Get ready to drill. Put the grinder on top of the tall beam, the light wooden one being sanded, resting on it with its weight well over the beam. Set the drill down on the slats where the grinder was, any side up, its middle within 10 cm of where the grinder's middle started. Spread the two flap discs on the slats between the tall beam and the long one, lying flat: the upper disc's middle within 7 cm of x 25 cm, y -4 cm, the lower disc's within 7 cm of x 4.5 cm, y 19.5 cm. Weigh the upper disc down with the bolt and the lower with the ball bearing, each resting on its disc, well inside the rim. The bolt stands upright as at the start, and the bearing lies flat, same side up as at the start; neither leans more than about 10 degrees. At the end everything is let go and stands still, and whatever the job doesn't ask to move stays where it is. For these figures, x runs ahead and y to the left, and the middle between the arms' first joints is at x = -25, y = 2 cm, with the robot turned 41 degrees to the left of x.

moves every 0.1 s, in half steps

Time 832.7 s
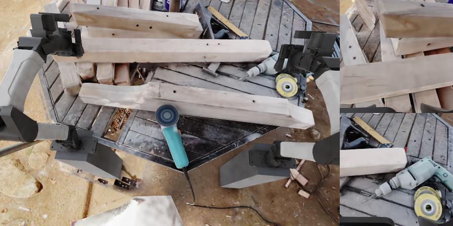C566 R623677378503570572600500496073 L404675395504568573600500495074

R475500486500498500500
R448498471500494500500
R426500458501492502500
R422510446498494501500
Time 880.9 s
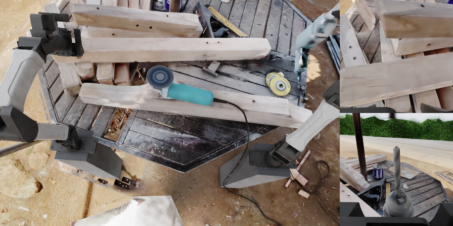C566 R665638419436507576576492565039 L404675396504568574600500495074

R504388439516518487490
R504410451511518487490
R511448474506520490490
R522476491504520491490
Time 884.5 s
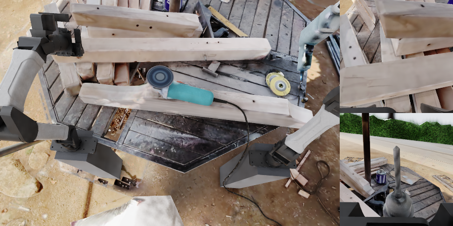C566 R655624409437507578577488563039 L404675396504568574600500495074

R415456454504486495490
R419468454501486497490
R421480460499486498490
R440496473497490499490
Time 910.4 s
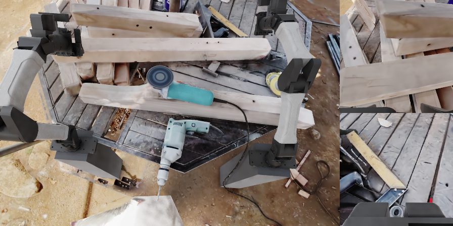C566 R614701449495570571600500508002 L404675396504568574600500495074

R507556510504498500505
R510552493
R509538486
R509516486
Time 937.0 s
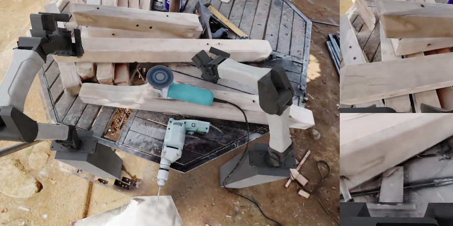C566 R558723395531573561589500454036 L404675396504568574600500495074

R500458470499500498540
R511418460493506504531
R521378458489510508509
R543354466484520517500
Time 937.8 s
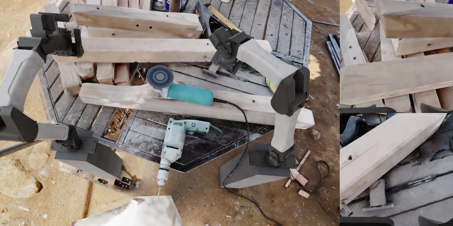C566 R571701392530585543580503440073 L404675396504568574600500495074

R574498464467520519500
R567496469472518524500
R554492474478516523500
R570492479478518523500
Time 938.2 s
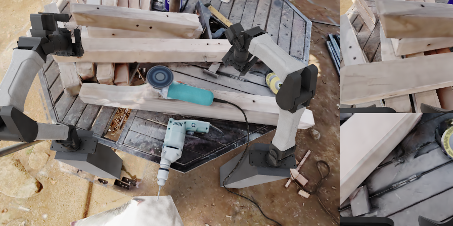C566 R581703391525593528573501432073 L404675396504568574600500495074

R576494476478520523500
R566494475480516522500
R573498471480516522500
R574504465480514522500
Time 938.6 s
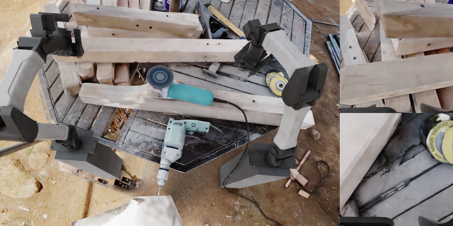C566 R592704392519596519565502424073 L404675396504568574600500495074

R577508462479514520500
R582508462481516519500
R580508463485514519500
R579514461487514518500
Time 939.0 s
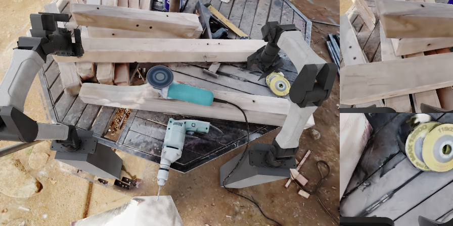C566 R607708389511599506554499416073 L404675396504568574600500495074

R552506466491508514500
R549504472498508513500
R546504476499506512500
R548508475501508511500
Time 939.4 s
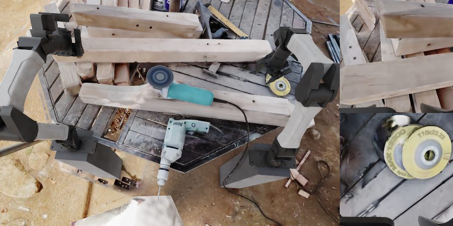C566 R616712384505600499549496413073 L404675396504568574600500495074

R552506484504508507500
R539502493507506505500
R528496497509502504500
R522496500509502504500
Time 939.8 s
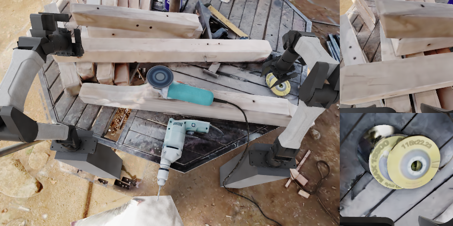C566 R622714382502600497545496411073 L404675396504568574600500495074

R523498497509502504500
R523498497506502503500
R522498495506502503500
R520498496506502503500
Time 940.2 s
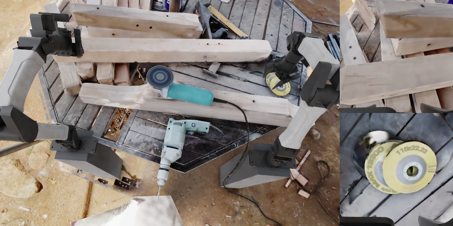C566 R625714382500600497543497410073 L404675396504568574600500495074

R520500496505502502500
R518502495505502502500
R512502496
R507502496
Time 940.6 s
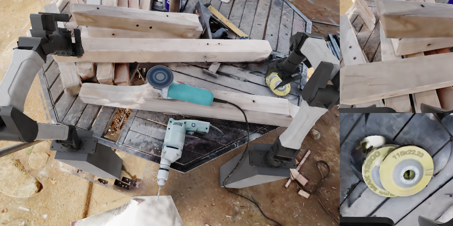C566 R627715382500600497541497409073 L404675396504568574600500495074

R505500497
R505500497
R505500497
R505500497
R504496498
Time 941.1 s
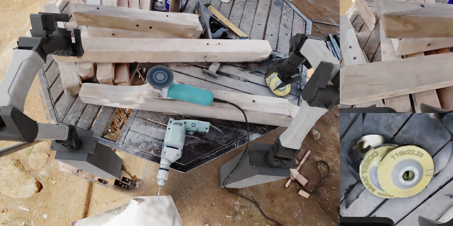C566 R627716381499600496542497409073 L404675396504568574600500495074

R504490503506500499500
R503488505506500499500
R502492504
hold
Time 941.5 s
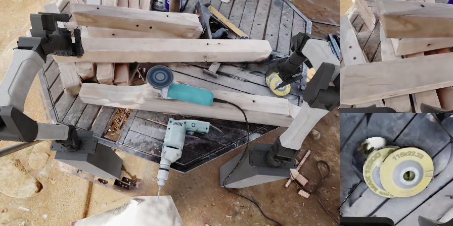C566 R628714382499600500542500409073 L404675396504568574600500495074

hold
R498502496
hold
R498524496
R498542496
R497542499
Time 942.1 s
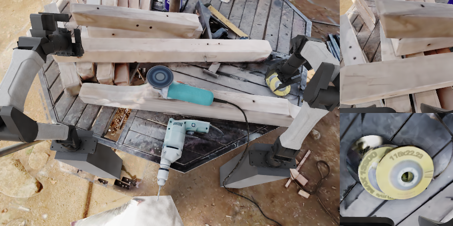C566 R628718380499600498542499409073 L404675396504568574600500495074

R498540505
R500540513
R500544509
R499542507
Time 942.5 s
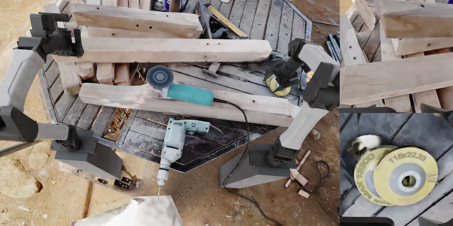C566 R628722380499600500542501409073 L404675396504568574600500495074

R498536505
R498536505
R499538503
R498542501
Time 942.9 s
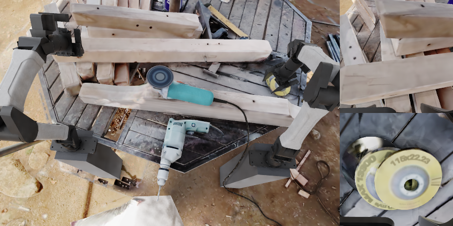C566 R628723381500600503542502409073 L404675396504568574600500495074

R497544499
R497546499494500501500
R498542496494500501500
R498536496492500502500
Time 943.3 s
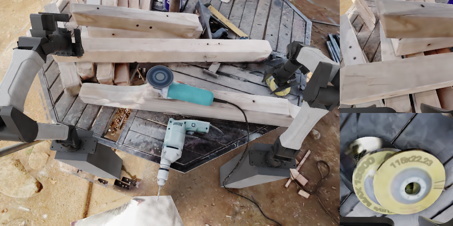C566 R628725382500600503542503409073 L404675396504568574600500495074

R496532497492500502500
R496530497492500502500
R498528496492500502500
R498528496492500502500
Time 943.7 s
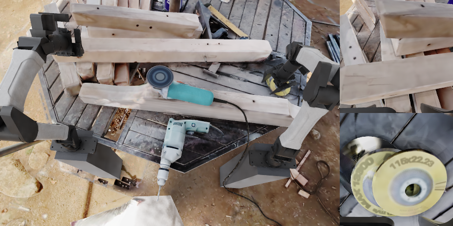C566 R628727381500600502542502409073 L404675396504568574600500495074

R498522496494500501500
R497512499
R498512501
R498512501
R497512499
R498512501
R498512501
R498512501
R498512501
R498512501
R498512501
R506510503496500505500
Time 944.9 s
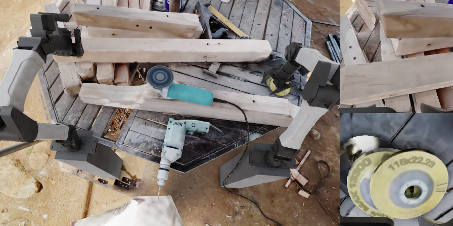C566 R628728381499600501542502409073 L404675396504568574600500495074

R515508508491500509500
R530506514491500514500
R544504520491500514500
R561504527494500510500
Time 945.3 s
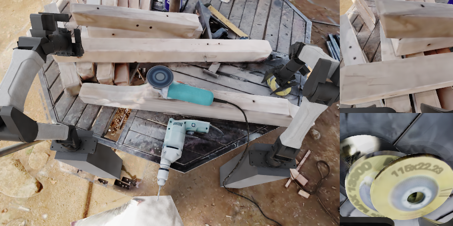C566 R629727382489599496543502410073 L404675396504568574600500495074

R576504533496502505500
R582504532497500499500
R579504526497498499500
R559504519
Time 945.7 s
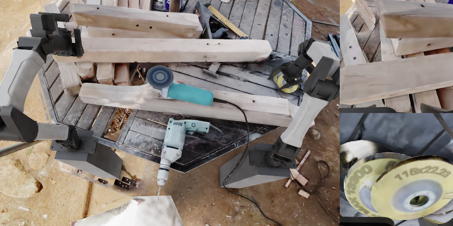C566 R638728387481598494540502408073 L404675396504568574600500495074

R543504509501496493500
R525488505505496488500
R522470507509496486500
R517446507512496485500
R513422507517496484500
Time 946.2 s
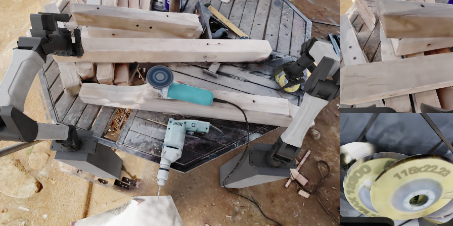C566 R640727388481598494540503408073 L404675396504568574600500495074

R509408504517496484500
R502396504515498485500
R500414500510498488500
R501434497506498490500
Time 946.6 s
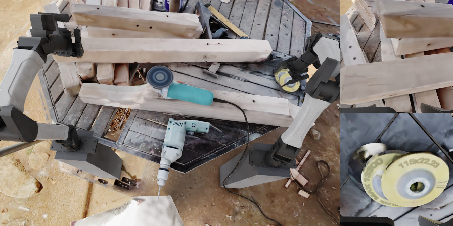C566 R641720390484599501541507409073 L404675396504568574600500495074

R498448492503498492500
R497452490501498493500
R497452490503498492500
R498452492503498494500
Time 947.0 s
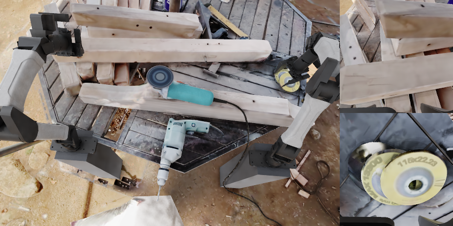C566 R641719389485599500541506409073 L404675396504568574600500495074

R498456496503500494500
R499466498504500495500
R500484500
hold
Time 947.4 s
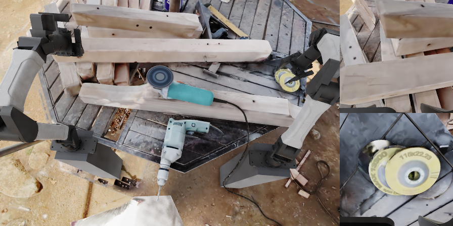C566 R641713389488599503542507409073 L404675396504568574600500495074

R499510498
R499510498
R500510500
R499508498
R499508498
R499508498
R499508498
R499508498
R499508498
R500508500500492500500
R501506502503482501500
R503504505505468502500
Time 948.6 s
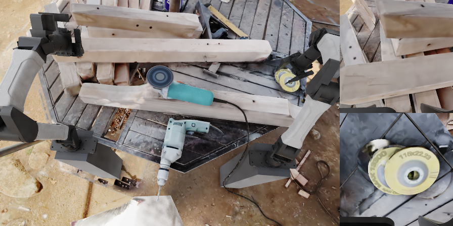C566 R641713388488599502544507411073 L404675396504568574600500495074

R506502511510456502500
R506500515512448501500
R504500516514444502500
R499498516515440503500
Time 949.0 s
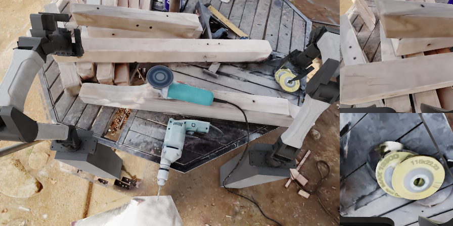C566 R643712390489599504562510423073 L404675396504568574600500495074

R499498516514440506500
R500498518516440505500
R500500518516440505500
R498500514515438503500
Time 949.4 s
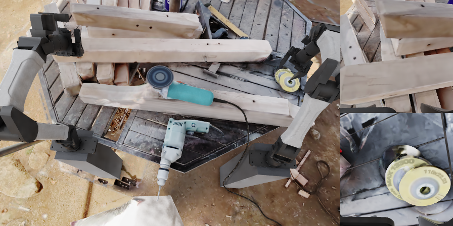C566 R644711392487599508580515442073 L404675396504568574600500495074

R499500519515438503500
R499502519515438503500
R499502519515438503500
R499502516515440503500
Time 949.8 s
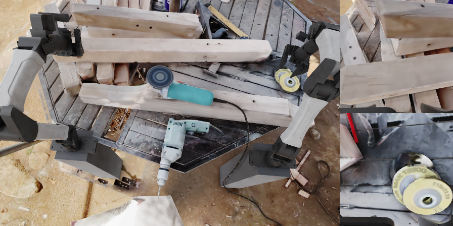C566 R644711394485598510593517467073 L404675396504568574600500495074

R499502516517440502500
R500502518517440502500
R500502521519440501500
R500500522522438502500
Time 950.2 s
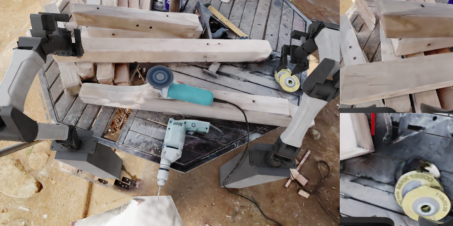C566 R645711394482598512598518493073 L404675396504568574600500495074

R500500525522438502500
R501498527523438501500
R501496529524440499500
R501496531524440499500
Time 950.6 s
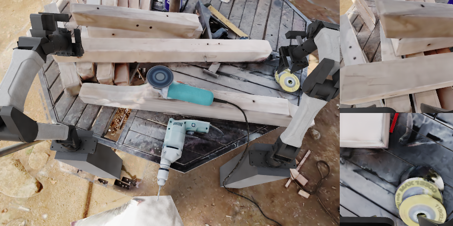C566 R645711395479597512597518517073 L404675396504568574600500495074

R502494533526440498500
R503492532529440499500
R504490534530440498500
R504490534530440498500
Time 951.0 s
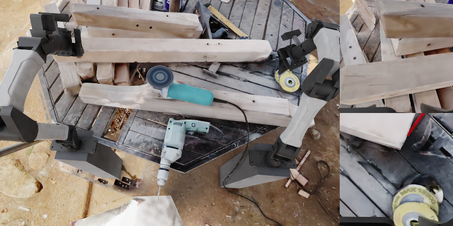C566 R646711397477596513589516542073 L404675396504568574600500495074

R502488533532440497500
R502484533534442496500
R502480535536442495500
R503472537536448495500
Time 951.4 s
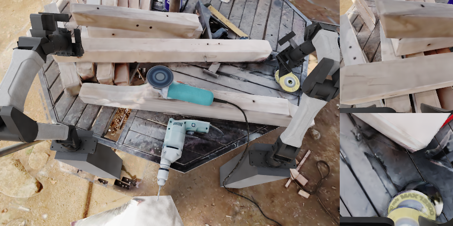C566 R646714398473596512575513564073 L404675396504568574600500495074

R504466538536454495500
R502466535530468498500
R500468530524478499500
R500472525522486500500
